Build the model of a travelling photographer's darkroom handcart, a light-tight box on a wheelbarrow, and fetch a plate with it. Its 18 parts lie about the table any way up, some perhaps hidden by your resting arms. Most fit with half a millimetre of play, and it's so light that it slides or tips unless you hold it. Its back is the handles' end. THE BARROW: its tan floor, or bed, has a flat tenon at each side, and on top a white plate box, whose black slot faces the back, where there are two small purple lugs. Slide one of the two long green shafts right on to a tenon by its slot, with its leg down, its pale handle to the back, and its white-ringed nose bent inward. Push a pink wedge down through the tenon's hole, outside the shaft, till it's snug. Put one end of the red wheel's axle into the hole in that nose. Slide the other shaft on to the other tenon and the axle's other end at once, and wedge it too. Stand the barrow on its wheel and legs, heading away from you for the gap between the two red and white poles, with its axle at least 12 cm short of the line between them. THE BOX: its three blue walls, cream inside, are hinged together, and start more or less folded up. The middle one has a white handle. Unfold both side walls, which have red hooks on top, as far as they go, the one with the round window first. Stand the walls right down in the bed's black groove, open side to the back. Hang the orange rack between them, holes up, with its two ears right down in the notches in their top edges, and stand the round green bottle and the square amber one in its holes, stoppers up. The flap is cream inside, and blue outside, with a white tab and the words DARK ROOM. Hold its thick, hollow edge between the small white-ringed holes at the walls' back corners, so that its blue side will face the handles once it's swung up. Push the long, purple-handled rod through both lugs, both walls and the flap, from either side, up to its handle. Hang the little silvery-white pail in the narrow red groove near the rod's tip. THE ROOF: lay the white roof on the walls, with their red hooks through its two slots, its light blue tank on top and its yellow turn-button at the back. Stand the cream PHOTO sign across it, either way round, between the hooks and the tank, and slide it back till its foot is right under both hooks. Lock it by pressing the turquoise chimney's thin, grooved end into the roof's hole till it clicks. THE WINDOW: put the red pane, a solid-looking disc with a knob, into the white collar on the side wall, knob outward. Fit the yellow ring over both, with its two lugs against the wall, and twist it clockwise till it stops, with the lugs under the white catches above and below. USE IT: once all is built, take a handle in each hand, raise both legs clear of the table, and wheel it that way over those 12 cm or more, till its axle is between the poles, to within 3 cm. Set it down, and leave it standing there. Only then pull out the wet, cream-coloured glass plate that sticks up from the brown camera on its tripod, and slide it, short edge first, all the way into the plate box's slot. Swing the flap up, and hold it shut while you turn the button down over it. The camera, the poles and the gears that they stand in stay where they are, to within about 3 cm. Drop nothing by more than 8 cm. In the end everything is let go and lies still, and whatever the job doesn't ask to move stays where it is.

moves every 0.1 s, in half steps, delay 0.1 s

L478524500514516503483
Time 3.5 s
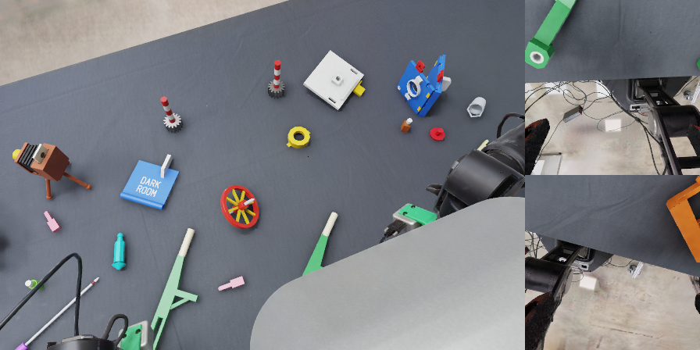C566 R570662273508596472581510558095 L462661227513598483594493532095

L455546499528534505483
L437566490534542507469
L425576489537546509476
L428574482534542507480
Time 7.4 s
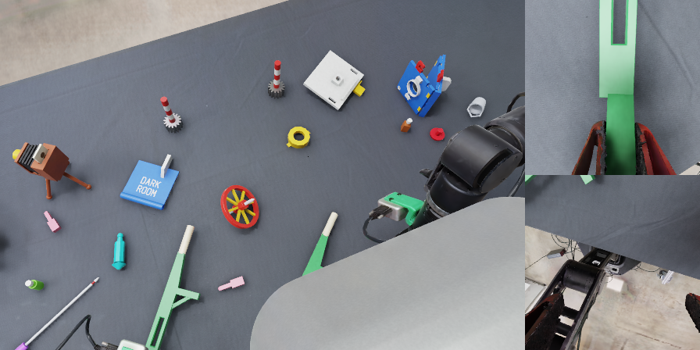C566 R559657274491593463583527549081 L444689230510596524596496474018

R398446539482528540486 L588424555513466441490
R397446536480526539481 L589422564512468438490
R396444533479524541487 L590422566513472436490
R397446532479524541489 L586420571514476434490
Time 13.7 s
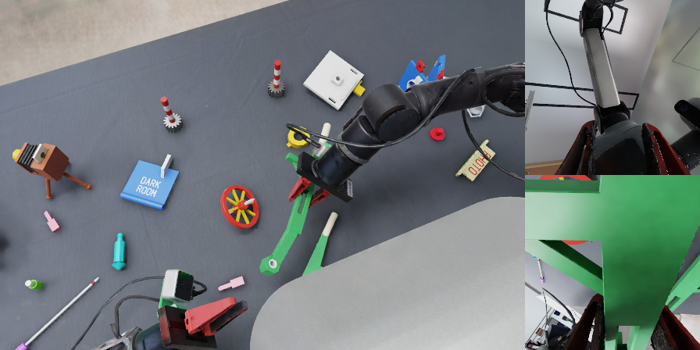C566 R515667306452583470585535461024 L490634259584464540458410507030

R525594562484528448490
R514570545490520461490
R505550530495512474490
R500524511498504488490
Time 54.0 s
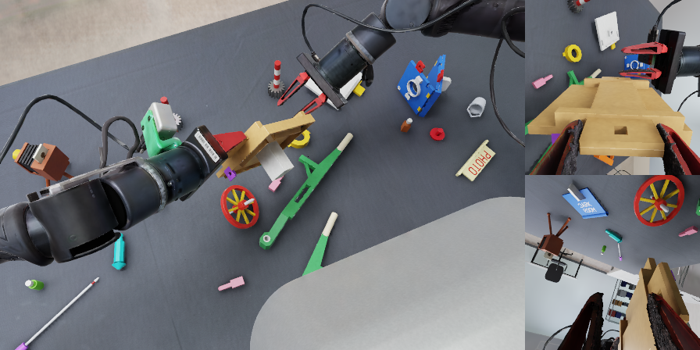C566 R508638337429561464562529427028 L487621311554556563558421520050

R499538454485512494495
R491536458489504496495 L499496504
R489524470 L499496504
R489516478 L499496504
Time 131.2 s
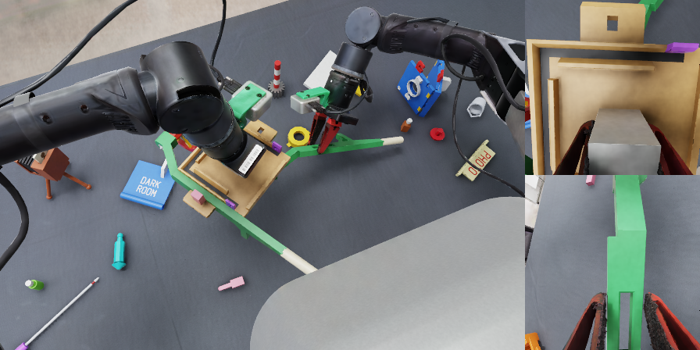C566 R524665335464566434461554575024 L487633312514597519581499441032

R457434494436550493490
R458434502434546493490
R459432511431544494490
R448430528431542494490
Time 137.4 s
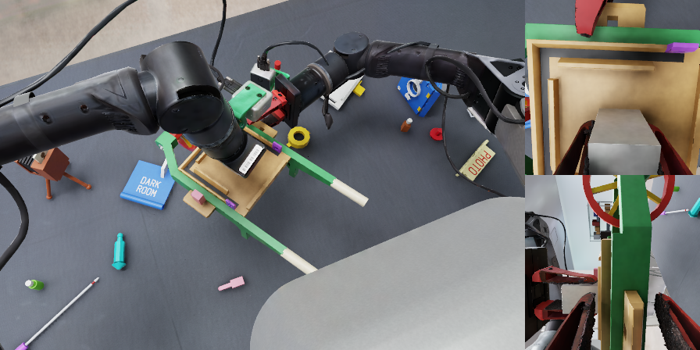C566 R494637328423505437503600504038 L487633312514597519581499441032

R541538547506510491500
R524580527514512482500
R505614509523516475500
R502630468530504473500 L485484479493500501490
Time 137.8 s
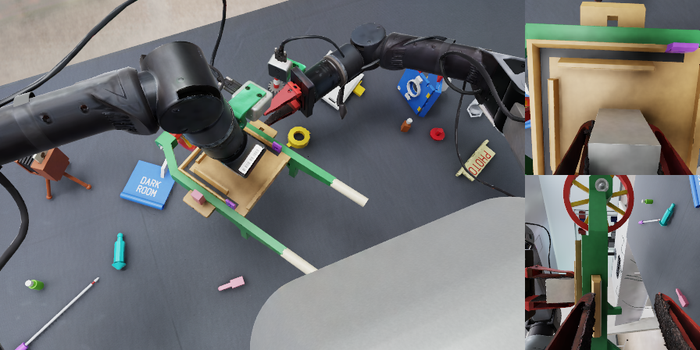C566 R500643336420513442508599511038 L487633312514597519581499441032

R507626436536488474500 L472466456483502504490
R512606412542476480500 L467442448480502503490
R516594396546468486500 L468426451483502500490
R519576385553462498506 L489418468495506496490
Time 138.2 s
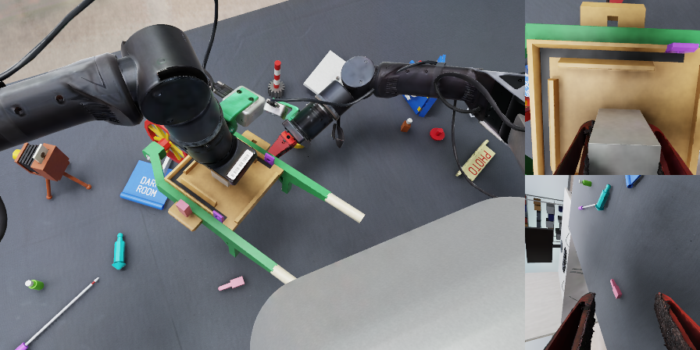C566 R501668327427543447524589539038 L484628305513599509580495440032

R515564377556458505506 L505414487507510494490
R503550380558460517505 L523440524520508493490
R490542386560460528500 L533464552528504494490
R478534394558468538500 L522512557520496499490
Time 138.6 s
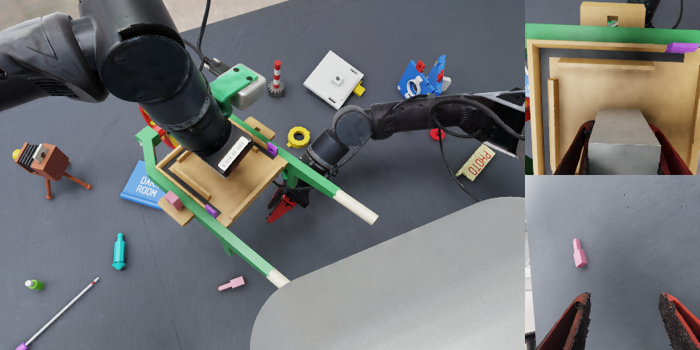C566 R502683303439564453500559581045 L485613304517598513576495435032

R471526402556474544500 L513542548508490501490
R470522408550480546500 L503552529499490502490
R469520410543486548500 L499546513493490501490
R481522425528490537500 L498520506496494500490
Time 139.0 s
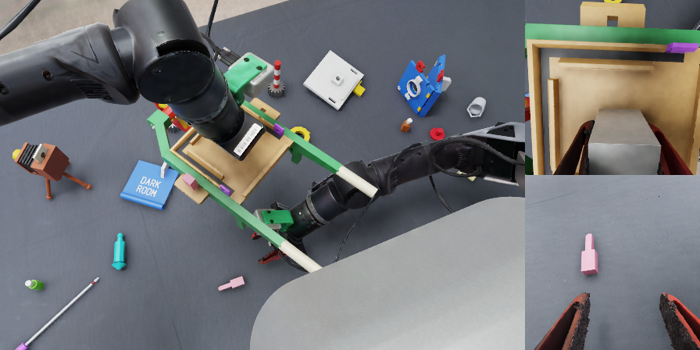C566 R496687288428562468475520595045 L487619312516597520579500438032

R491526438516492526500 L498506506
R495516465506496513500
R496506483
R497498497
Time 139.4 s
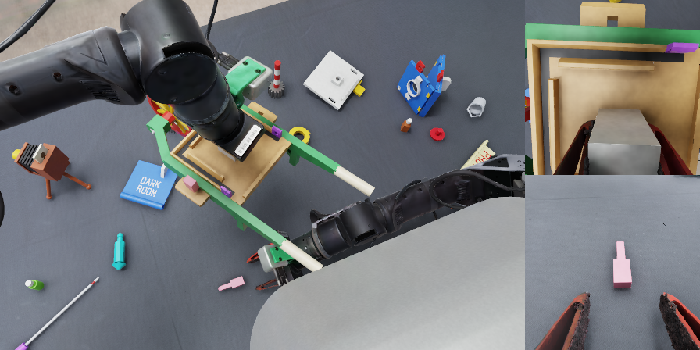C566 R494692277419551472468501595045 L486621312514597519580500441032

R497498497
R497498497
R497498497
R497500497
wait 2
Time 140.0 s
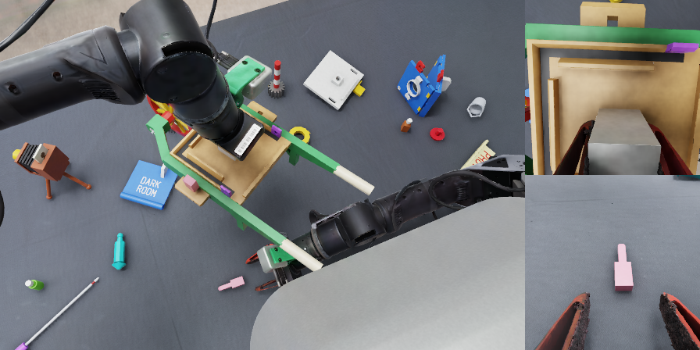C566 R494691276418550472468501595045 L486621312514597519581500441032

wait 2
R483510495
R467520491500498500500
R458522487500498500491
R458520487499498502491
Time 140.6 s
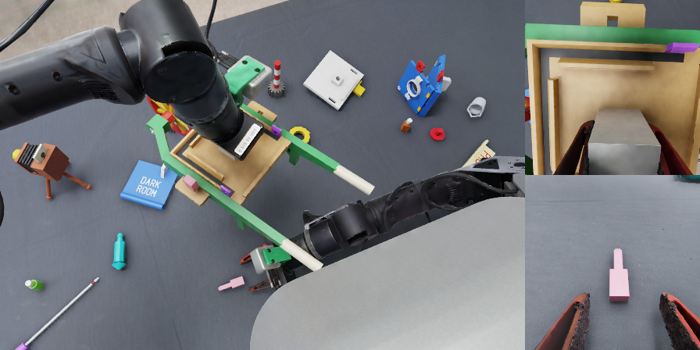C566 R490693276418550472467499594044 L486621313514597519581499441032

R470516488500498500492
R480512490
R491508494
R499508497
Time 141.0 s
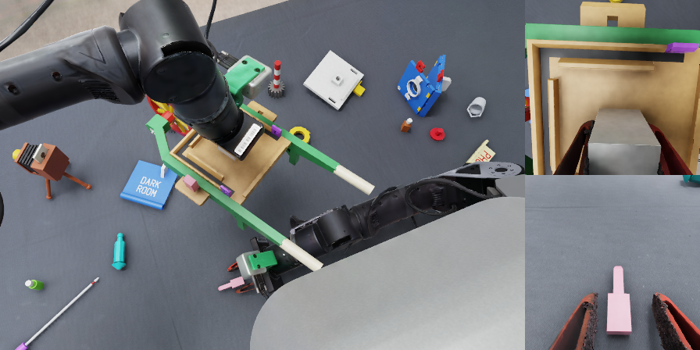C566 R484695274418549471466499594035 L486621313514597519581499441032

R502506501498502499466
R502504501498502499466
R504506501501502498480
R504506501501500498486
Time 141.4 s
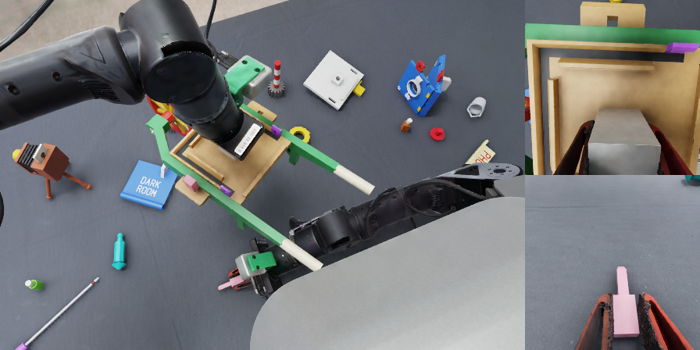C566 R484695274418549471466499594015 L486621313514597519581499441032

R503504499498500499486
R502502501498500499486
R501504503
R501502503
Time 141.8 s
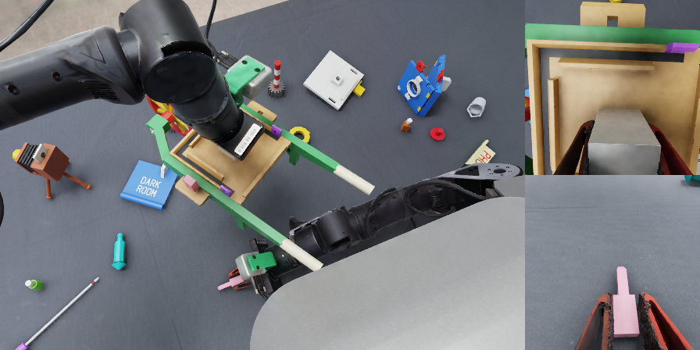C566 R484695274418549471466499594015 L486621313514597519581499441032

hold
hold
R501480503503502499490
R503456503
R507444525498508495490
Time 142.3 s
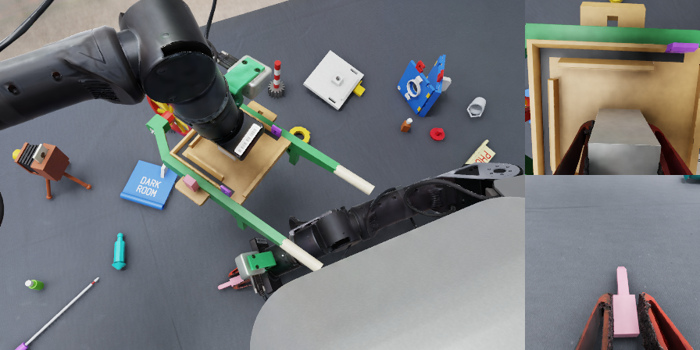C566 R484695274418550471467501595015 L486621313514597519581499441032

R506436550492514493490
R509462594483530478490
R513486624471544469490
R516494638468550468490
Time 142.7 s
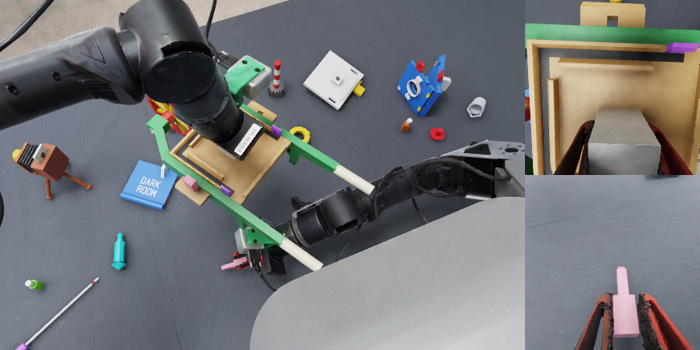C566 R486687285421558478484516597015 L486621313514597519581499441032

R522498643469554466490
R524488639467556469490
R523478635466560473490
R525466631463562479490
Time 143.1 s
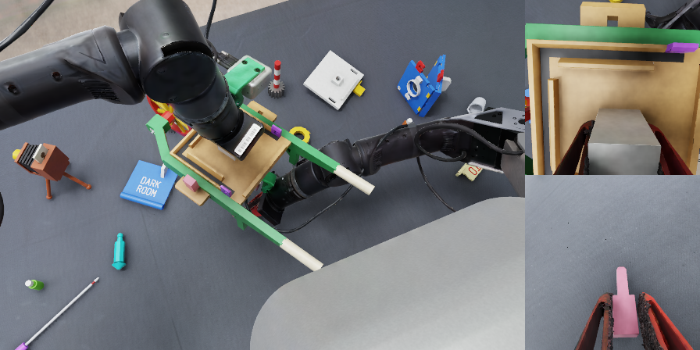C566 R490689308430571488522537590015 L486621313514597519581499441032

R527456625463562481490
R526444612462562482490
R521434599461562484490
R508422559455556482490
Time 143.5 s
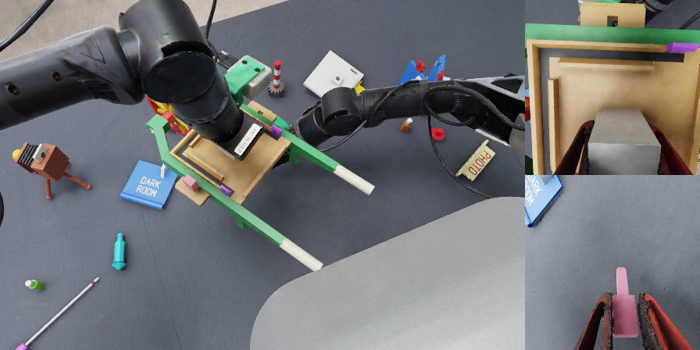C566 R497681334441581496569553550015 L486621313514597519581499441032

R498416527451552478490
R488402502451546478490
R487392488450544475490
R498380495451546476490 L498496484493500512490
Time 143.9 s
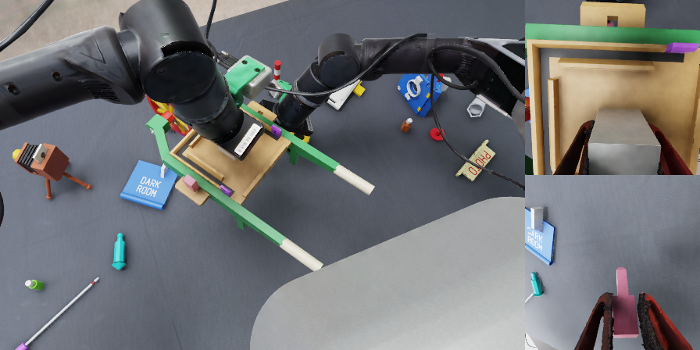C566 R499669339452587487587549505015 L486621313514597519581499441032

R505374504455548478490 L493492469487502523490
R508364512457552478490 L497510471492500525490
R507360516460554482490 L507532483500496522490
R494366498465542486490 L510552502504500501490
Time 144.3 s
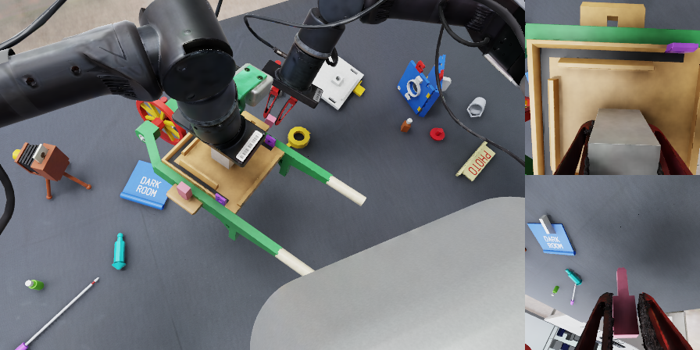C566 R502646339461587470587524457015 L484621309504599514582504443032

R487376478467530487490 L517562516505504483490
R482418449475508488490 L510548519507504477490
R479452433483492489490 L497532512505504483490
R483490452490492494490 L493514506504502491490
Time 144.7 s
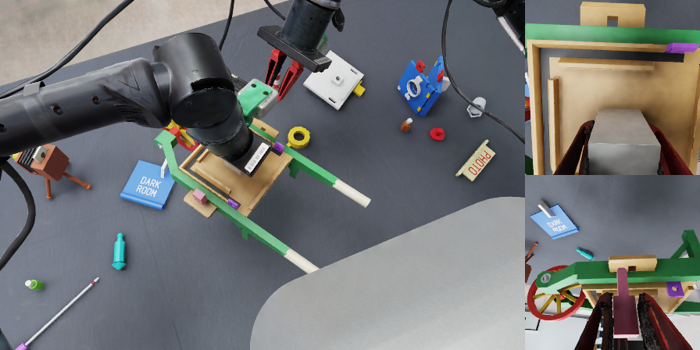C566 R501622334464583457577500436015 L488631311512598518581501442032

R487514478 L497506501
R493514491
R498506495
R497500497
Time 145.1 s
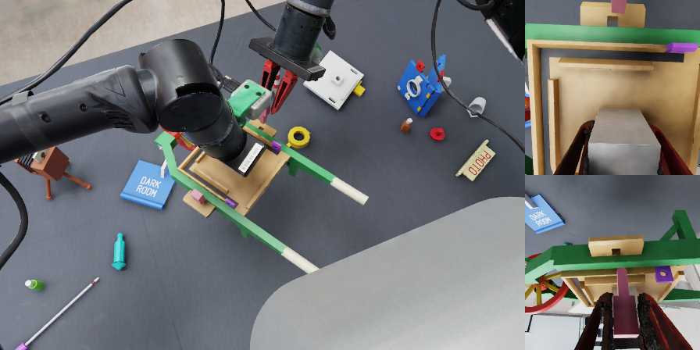C566 R499624330467582453578495438015 L487632312514597519581499442032

R497498497
R497496497
R497496497
hold
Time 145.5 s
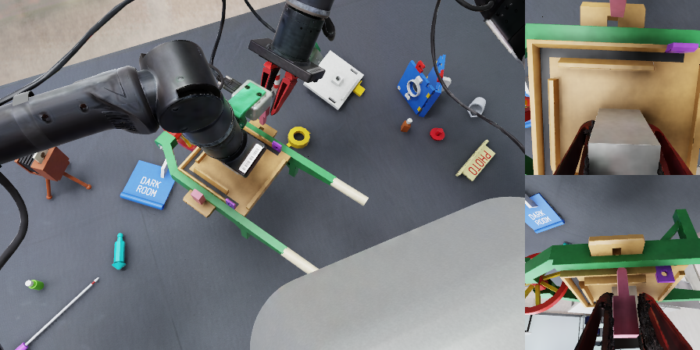C566 R499624329467582453578496438015 L487632312514597519581499442032

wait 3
R500502504502500501490
R501506509502498501490
R501510509
R498514506502498501490
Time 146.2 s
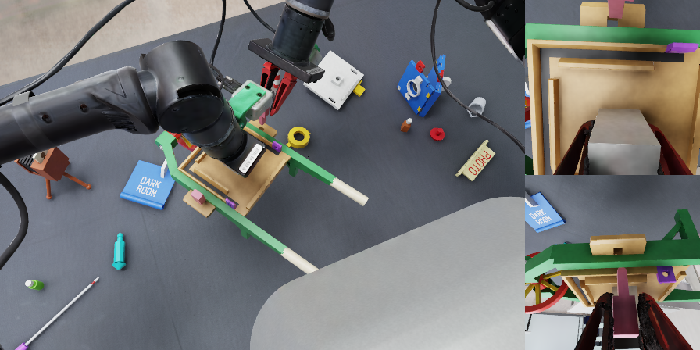C566 R499624329467582453579497438015 L487633312514597519581499442032

R497516501
R499518497
R498514499
R498510499
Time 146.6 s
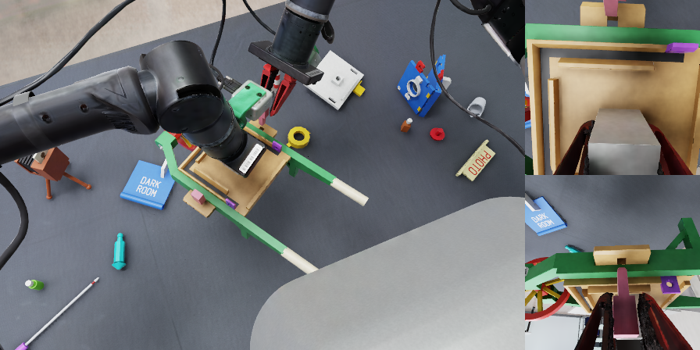C566 R499626330467582454578497438015 L487633312514597519581499442032

R498506499
hold
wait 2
R497500497504498500490
R495498496508498497490
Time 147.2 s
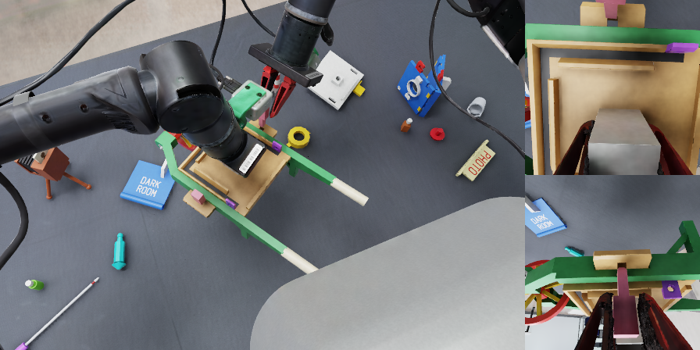C566 R499627331467583455579498438015 L487633312514597519581499442032

R495500491509500495490
R494502489509500495490
R494502489508498497490
R493502491506500496490
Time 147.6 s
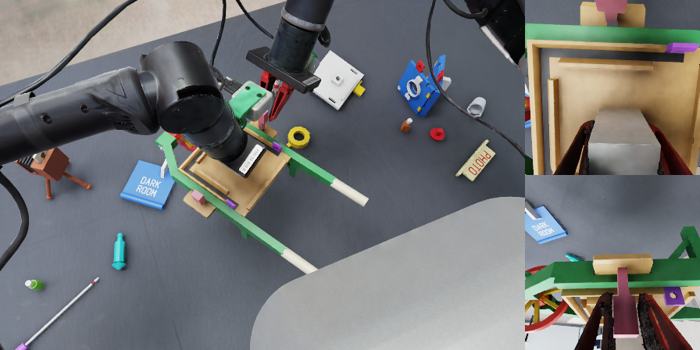C566 R499629330469586459578498438015 L487633312514597519581499441032

R496498494
R497496497
R499496497
R499496497
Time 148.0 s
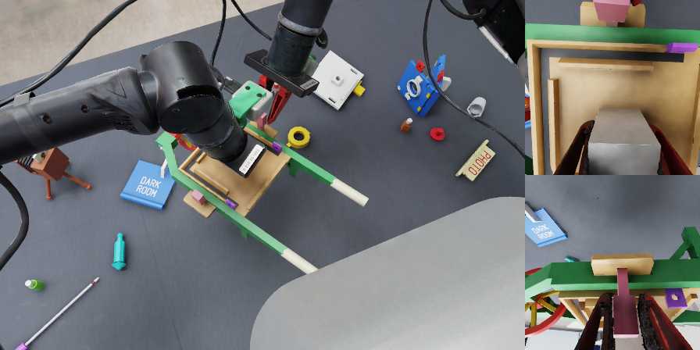C566 R498629329471587460578498438015 L487633312514597519581499441032

R499496497
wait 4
R499500497497498501490
R498500495
R498502495
R498500495
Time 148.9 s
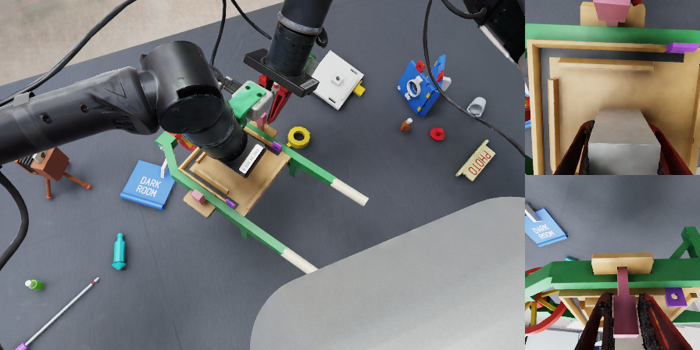C566 R498629329471587461579499438015 L487633312514597519581499441032

R499500497
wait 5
R499502497497500503490
R499502497493500506490
R498500499494502504490
hold
hold
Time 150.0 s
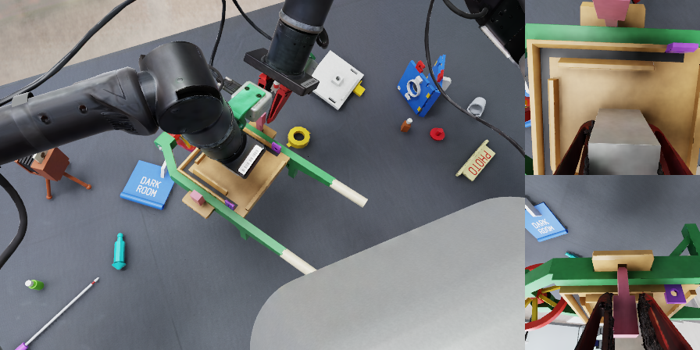C566 R498628329469586459579499438015 L487633312514597519581500441032

hold
R500504500
R499504497
R499504497
R499504497
R499506497
R499510497
R499514497
R499516497
R499520497
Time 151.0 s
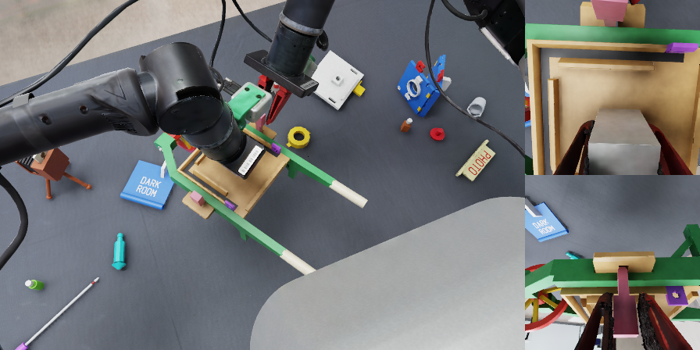C566 R498629329468585459578499438015 L487633311514597518581499441032

R499526497
R500530496 L501496503
R498530495 L503496503
R497526497 L502498501
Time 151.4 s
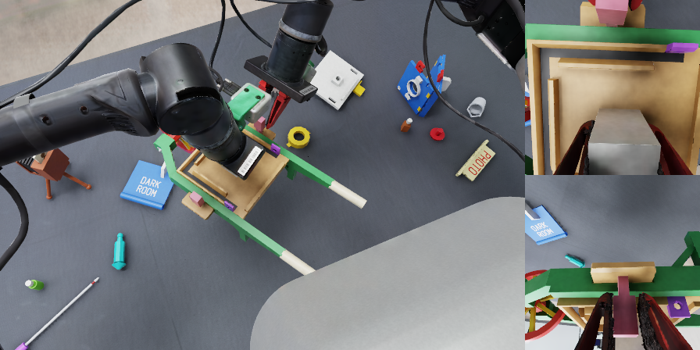C566 R498632328468585459578499438015 L486633311514597518581499442032

R496528494 L504496501
R497530492 L503496503
R499530493 L505496504
R499530493 L506496502
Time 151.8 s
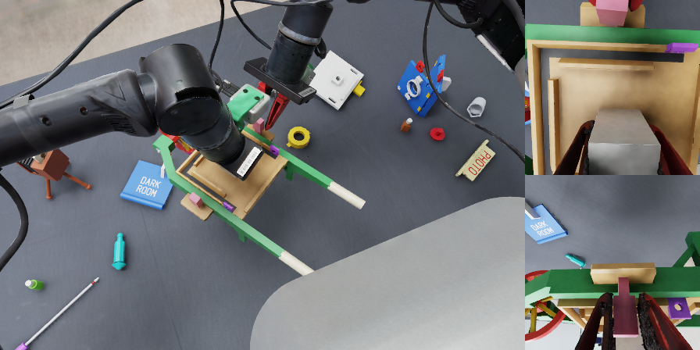C566 R497633328467585458578499437015 L486634311513598518581499442032

R499528493 L505494504
R498528495 L505494504
R499528493 L503496503
R499526493 L504496501
R498526495 L503496503
R499526493 L503496503
R499526493 L503496503
R500522496498496499490 L504496501
R501518498495496502490 L504496501
R504512500492494503490 L504496501
R508508501490492504490
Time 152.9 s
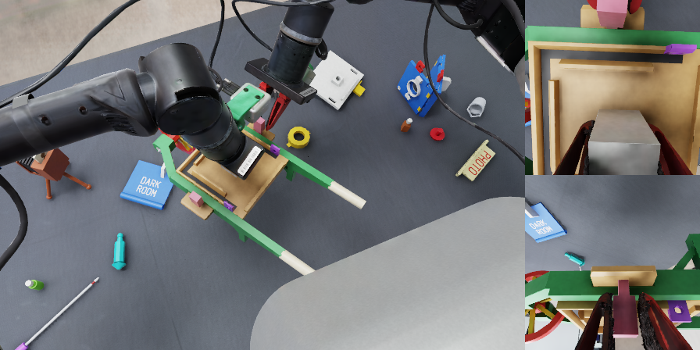C566 R497633328467584457578499438015 L486633311514597518581499442032

R507504503491494505490
R506502502491494505490 L495506496
R504500501492496503490 L493508495
R504498501495498502490 L493508495
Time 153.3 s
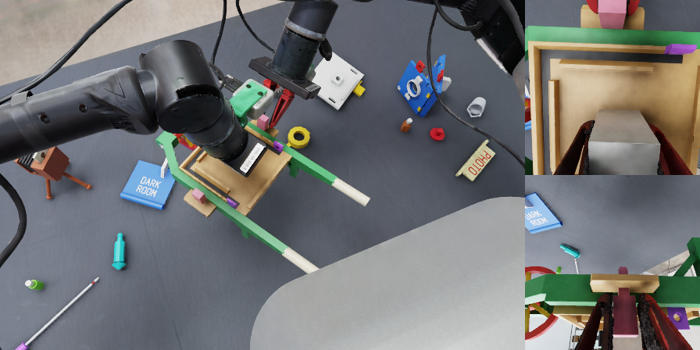C566 R499633329465580451581500442015 L488632312515597520581499441032

L491508494
L491508494
L493508495
L493506497
